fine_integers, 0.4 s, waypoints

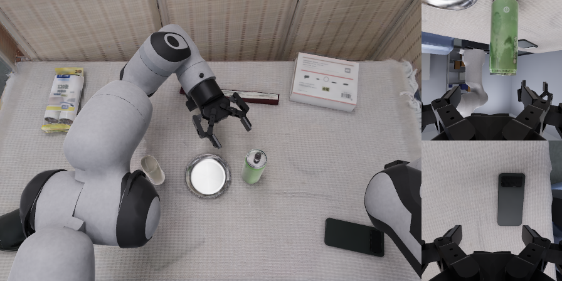R 368 -379 183, 0 0 -100, -98 21 0, 85. L 537 -49 172, -81 -52 -25, 55 -84 -2, 85. Camera 226 -1 861, 40 1 -92, 0 -100 -1
36765,-37865,18264,-19727,24450,16,8470,53669,-4920,17174,21550,6597,-16774,8495

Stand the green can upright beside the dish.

36759,-37874,18263,-19712,24469,14,8496,53489,-4447,17384,21621,6326,-16636,8500
